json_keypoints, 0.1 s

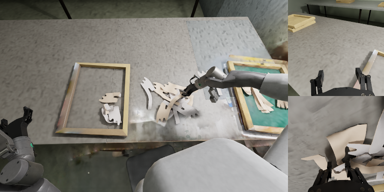R 433 -295 41, 25 24 -94, -68 73 0, 29. L 440 492 298, 90 36 -25, 37 -93 0, 72. Camera 131 74 791, 43 -14 -89, -31 -95 0
{"right": {"points": [402.5, -322.8, 154.1, 449.4, -312.7, 41.3, 415.8, -276.5, 41.4]}, "left": {"points": [331.5, 449.5, 327.4, 456.7, 449.1, 298.0, 422.8, 535.1, 297.9]}}

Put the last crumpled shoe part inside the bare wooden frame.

{"right": {"points": [400.8, -320.1, 154.1, 458.2, -321.3, 41.3, 403.7, -262.6, 41.4]}, "left": {"points": [331.4, 449.6, 327.5, 456.6, 449.0, 298.1, 422.8, 535.0, 297.9]}}
